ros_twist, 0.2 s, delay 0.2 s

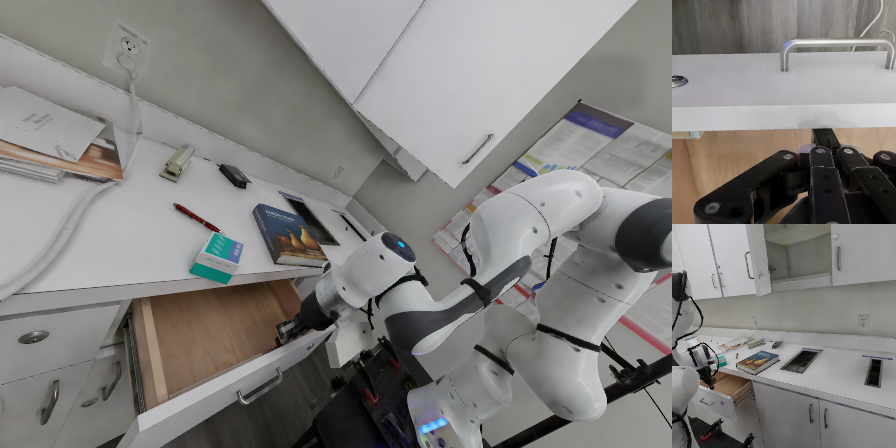R 359 327 -50, 12 0 -99, 5 100 1, 3. Camera 243 687 356, 46 -84 -29, -59 -53 60

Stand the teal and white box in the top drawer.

twist: {linear: {x: 0.077, y: 0.042, z: 0.216}, angular: {x: 0.05, y: 0.10, z: -0.46}}
gripper: {position: 0.041}
